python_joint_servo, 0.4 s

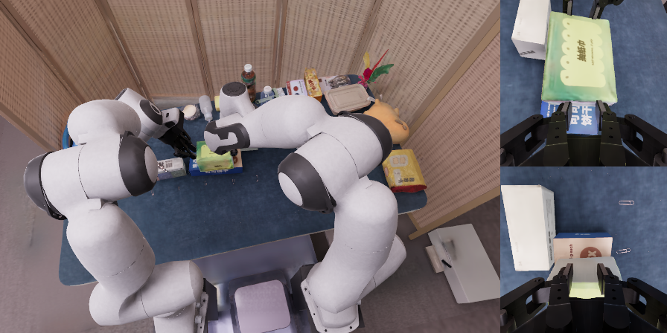R joints 27 18 0 -123 7 143 68, 504 29 121, -1 8 -100, -100 2 1, 30. L joints 7 19 -4 -123 -36 121 71, 505 181 123, -19 -53 -83, -98 2 21, 30. Camera -83 4 1101, 46 -3 -89, -10 -99 -2
right.servo_j([0.474, 0.321, 0.007, -2.155, 0.130, 2.502, 1.186])
right.gripper.move(0.030)
left.servo_j([0.126, 0.325, -0.065, -2.152, -0.622, 2.120, 1.245])
left.gripper.move(0.030)

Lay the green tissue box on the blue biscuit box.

right.servo_j([0.478, 0.311, 0.008, -2.172, 0.130, 2.525, 1.189])
left.servo_j([0.124, 0.338, -0.066, -2.145, -0.625, 2.128, 1.240])
